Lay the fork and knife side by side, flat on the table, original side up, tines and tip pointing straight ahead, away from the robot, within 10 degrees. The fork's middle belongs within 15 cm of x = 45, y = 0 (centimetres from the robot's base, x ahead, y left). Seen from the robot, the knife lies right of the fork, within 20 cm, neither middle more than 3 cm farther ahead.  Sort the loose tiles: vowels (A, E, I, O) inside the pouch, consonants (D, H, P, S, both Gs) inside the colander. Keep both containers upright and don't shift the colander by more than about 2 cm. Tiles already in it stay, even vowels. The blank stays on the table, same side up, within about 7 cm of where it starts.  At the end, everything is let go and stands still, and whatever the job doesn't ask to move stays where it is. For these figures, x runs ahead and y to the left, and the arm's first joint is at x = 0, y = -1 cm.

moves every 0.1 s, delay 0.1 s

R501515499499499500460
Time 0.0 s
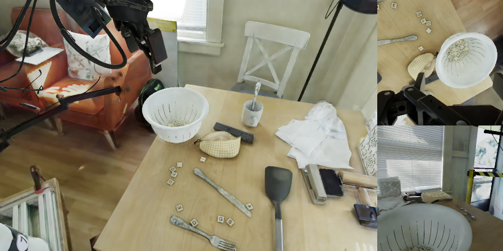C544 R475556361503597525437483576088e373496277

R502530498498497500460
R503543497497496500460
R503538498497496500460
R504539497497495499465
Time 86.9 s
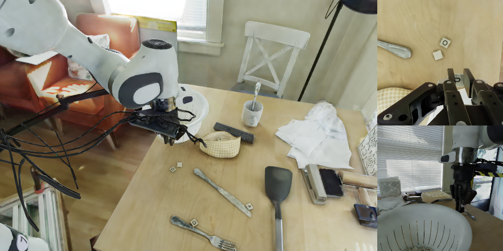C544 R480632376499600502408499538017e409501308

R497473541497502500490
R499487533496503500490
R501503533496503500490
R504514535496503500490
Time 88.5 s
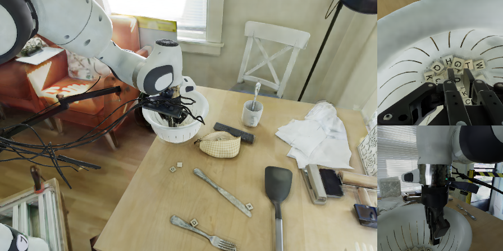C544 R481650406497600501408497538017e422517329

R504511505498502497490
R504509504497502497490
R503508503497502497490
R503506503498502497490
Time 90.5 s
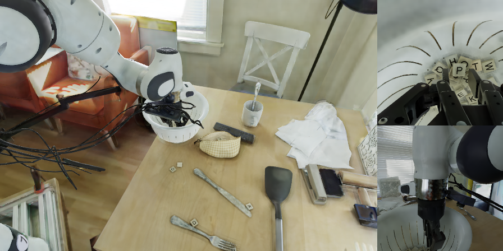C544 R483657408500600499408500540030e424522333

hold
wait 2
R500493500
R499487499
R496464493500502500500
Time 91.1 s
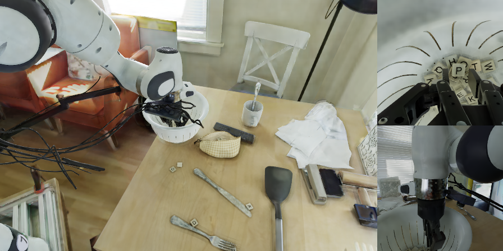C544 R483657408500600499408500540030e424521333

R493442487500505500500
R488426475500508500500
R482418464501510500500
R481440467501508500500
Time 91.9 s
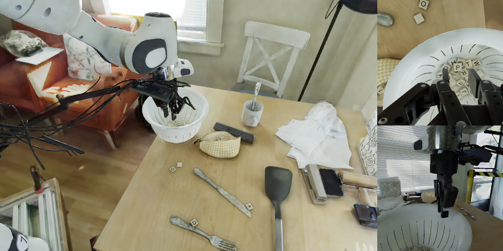C544 R480629396501600497414502551030e412506318

R483490443503508502500
R485502448503508501500
R488511453504508501500
R492524463504508500500
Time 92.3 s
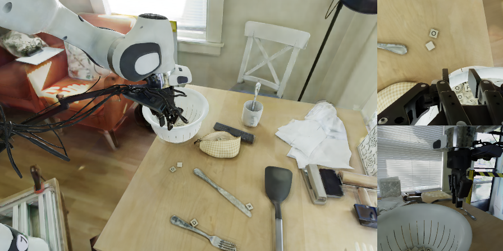C544 R478626380500600496418502557030e407501309

R495534471504508500500
R498541477504508500500
R499534485504507500500
R502538490504507500500
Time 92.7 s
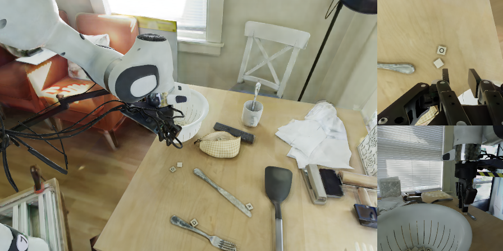C544 R478635371499600496422502563030e408501308

R504538494503507500500
R505539496503507500500
R505536497503506500500
R504528498503505500500
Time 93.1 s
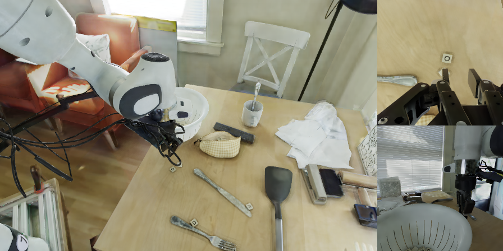C544 R479647368499600496426502567030e413504312

R504523500503505500500
R504518501503505500500
R504515502503504500500
R504513502503504500500
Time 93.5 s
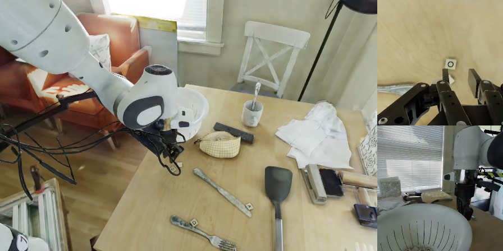C544 R479653367499600496428502569030e416506315

R505512502503503499500
R505512502503503499500
R504512502503503499500
R504512502503503500500
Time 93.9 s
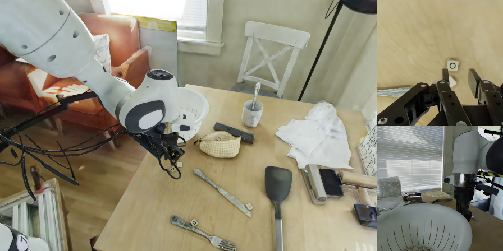C544 R480656367499600496428502570030e418508317

R503509502503503500500
R503506502503503500500
R503503502503502500500
R502502503503502500500
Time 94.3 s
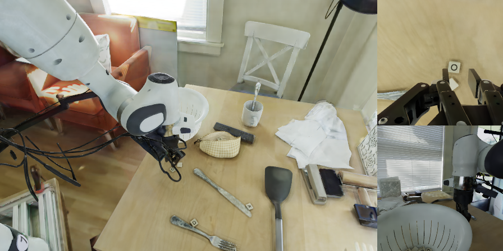C544 R481658367499600496429502571030e419509318

R502501503503502500500
R501501502503502500500
R501502502503501500500
hold
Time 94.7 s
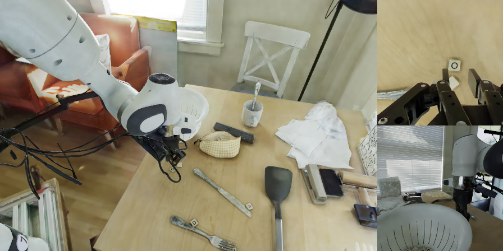C544 R481658367499600498431501572030e419509318

R498501501
R497500500
R498499499
R498499499
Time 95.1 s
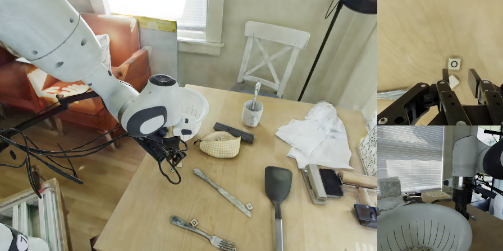C544 R481658368499600499431500572030e420509318

R498499499
R499499499
R499498499
R499498499
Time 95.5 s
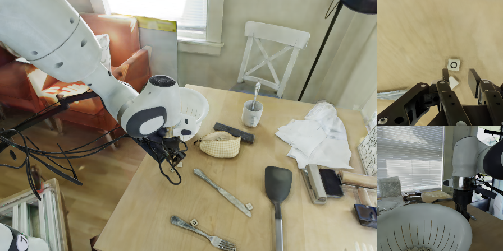C544 R481659367499600499430500572030e420509318

R500498499
R499507499500503500500
R499514499500506499500
R500519499500508499500
R500522500499508500500
R501519501499507500500
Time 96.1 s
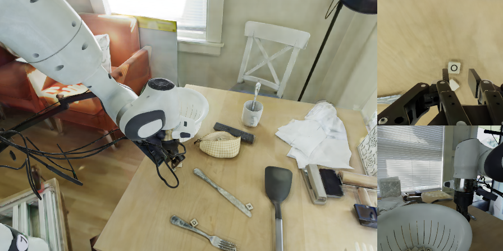C544 R481661367499600500432499574030e421510318

R502517502499506500500
R503515503499505500500
R504515504499504499500
R504515504499504499500
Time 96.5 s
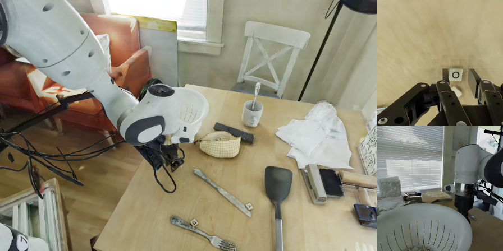C544 R480665366499600500434499575030e422512320

R504514505499503499500
R504514505499503500500
R504511505499503500500
R504508506499503500500
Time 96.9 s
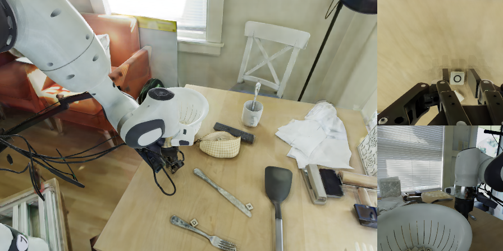C544 R480667366499600500435499576030e424513321

R504506506499503500500
R504505506499503500500
R504505505499503500500
R503506505499503500500
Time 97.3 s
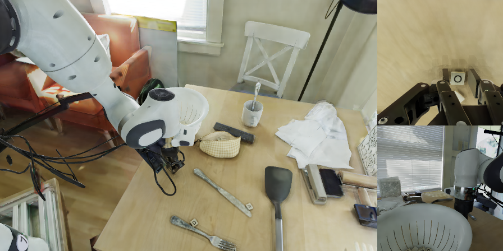C544 R480668366499600500435499576030e424514321

R502505504
R501504503
R500502502
hold
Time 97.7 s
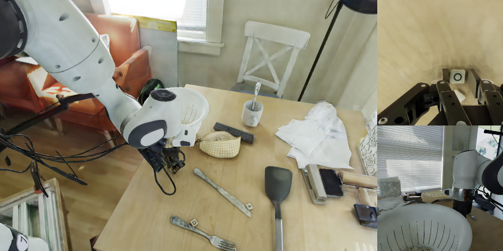C544 R481669368499600500437500578030e425515323

hold
R500498498
R500498497
R500498497
R500498497
R501498497
R501498498
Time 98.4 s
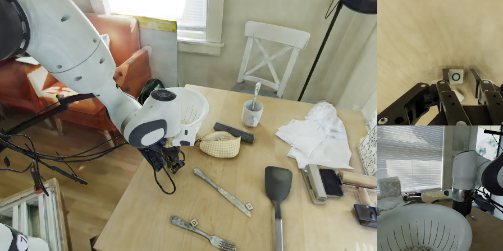C544 R481670368499600500437500578030e425515323

R500498499
hold
hold
hold
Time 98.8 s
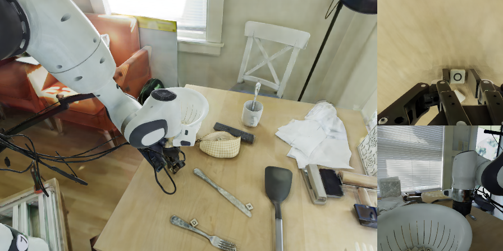C544 R481669367499600499437500577030e425515323

hold
hold
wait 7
R499500499500500500470
R499500499500500500470
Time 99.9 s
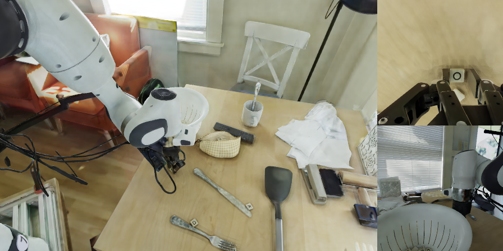C544 R481669368499600499437500577028e425515323

R500500499500500500474
R500500499500500500483
R500500500500500500484
R500500500500500500484
R501494500
R502488500
R511478499500497500490
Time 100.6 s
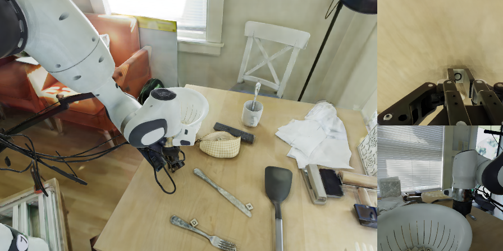C544 R481668367499600499437500577017e424514322

R519470498500494500490
R532471497500488500490
R542475497501482500490
R545483497501481500490
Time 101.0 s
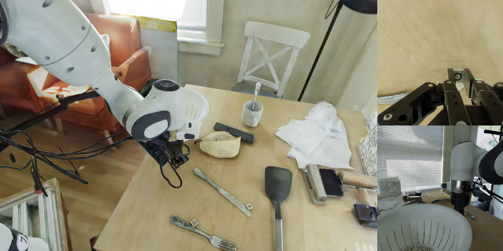C544 R487660366500600499431501573017e423512319

R548490501501479501490
R548494508500478501490
R546498513501478502490
R548502519501478502490
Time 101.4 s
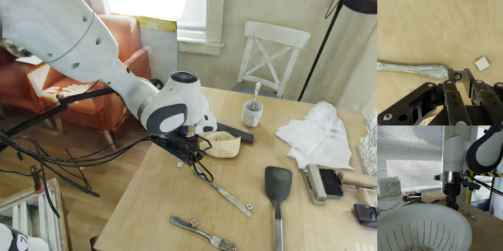C544 R500653364501600498419502559017e426512316

R549506523501477502490
R548508524501478502490
R548508526501478502490
R549508528501477502490
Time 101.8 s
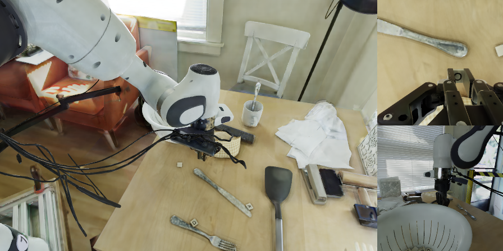C544 R511651367501600498410502544017e430516317

R548508528501478502490
R545507535502478502490
R542507541502477502490
R537508543502479502490
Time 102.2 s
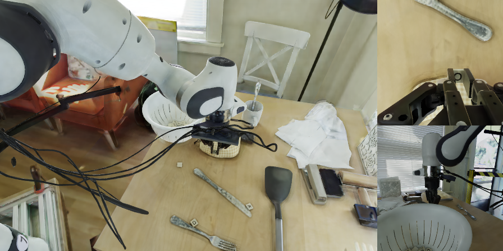C544 R524649374501600497403502523017e437523320

R531508548502478502490
R527509551502478502490
R523510551502478502490
R520515547503480502490
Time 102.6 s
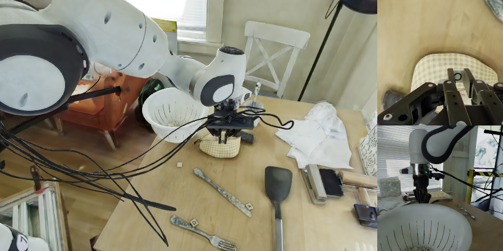C544 R529648384502600497400502507017e441530323

R517520541503483502490
R515523534502485502490
R512526527502489502490
R510526521502493502490
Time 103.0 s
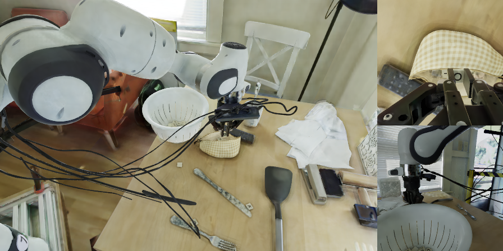C544 R533650394502600497400501491017e445538327

R508524517503495502490
R507522514503496502490
R506521513503496502490
R505518513503496502490
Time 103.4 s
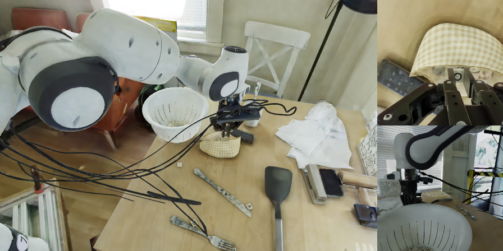C544 R534654396501600497400501490017e446542329

R504518512502496502490
R503518511502496502490
R503516510502497502490
R503515509503497501490
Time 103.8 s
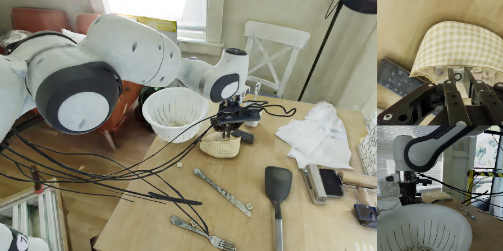C544 R535656397501600497401501490017e447544329

R503513509503497501490
R503512509503497501490
R503512509503497501490
R503512509503497501490
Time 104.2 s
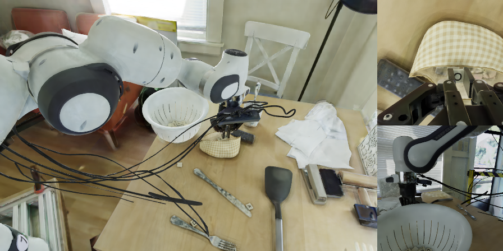C544 R535656397501600497401500490017e447546330

R503511508503497501514
R503508507503498501514
R503504505502499501514
R502501503502500501505
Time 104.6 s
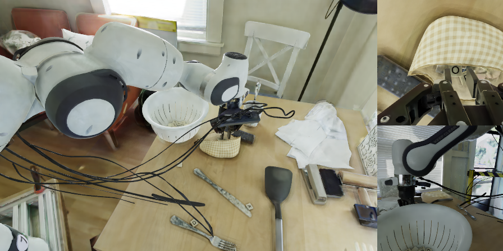C544 R535659398500600497401500487028e448548330

R501499502
R499498501
R497498500
R497499500
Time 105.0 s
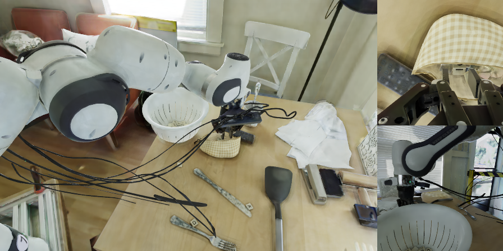C544 R536659399500600499401500487030e449549330

R497499499
R497499499
R498499498
R498499498
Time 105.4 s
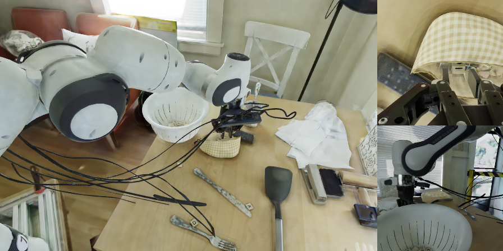C544 R536659399500600500401500487030e449549330

R498499498
R498499498
R498499498
R497494497
R497488495
R495481485499508500500
R493476476499516500500
R492479471499524500500
R492484470499528499500
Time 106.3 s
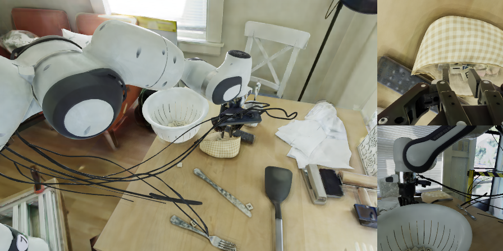C544 R535655396499600500400499497030e448545328

R492490472499529499500
R492494475499530498500
R493496476499530498500
R493496477499531498500
